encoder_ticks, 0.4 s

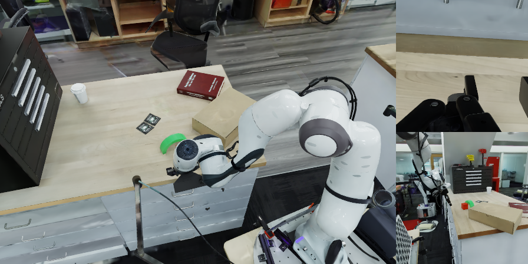R joints 27 15 19 -128 -45 150 90, 434 400 54, 36 -3 -93, 11 99 1, 38. Camera -189 577 1057, 61 -25 -75, -38 -93 0
2353,2221,2260,588,1532,3758,3068,38

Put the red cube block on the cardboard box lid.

2226,2242,2305,719,1844,3624,2631,80
